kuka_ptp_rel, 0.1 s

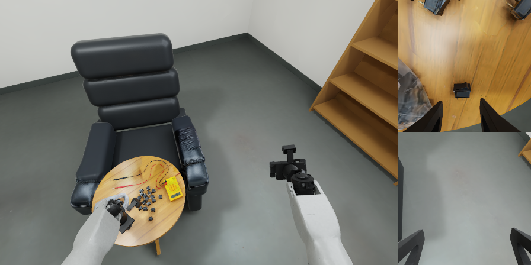R joints 7 -8 -1 97 1 -39 -1, 589 -299 284, 78 -11 -62, 0 -99 17, 89. L joints -5 26 -10 -71 -33 45 51, 401 396 48, 1 0 -100, -61 -79 -1, 38. Torso joints -205. Base. Camera 160 60 1022, 63 0 -78, 0 -100 0

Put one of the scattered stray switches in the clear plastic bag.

L: PTP_REL {A1 0.00, A2 -0.08, A3 0.09, A4 0.82, A5 0.08, A6 -0.33, A7 -0.33}
L: GRIP(37.8)
